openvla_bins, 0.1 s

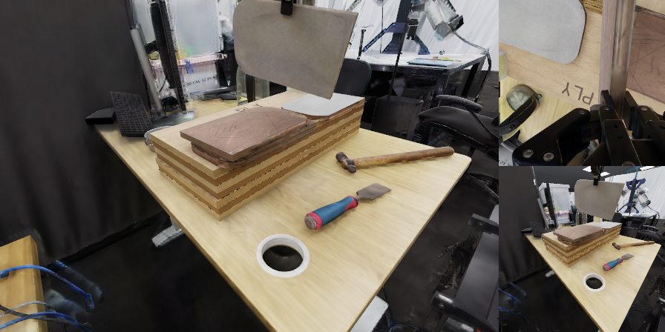R 76 -307 460, 4 61 79, -50 70 -51, 15. Camera 357, -4 -86 -50

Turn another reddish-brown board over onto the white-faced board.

131 124 133 119 131 139 0
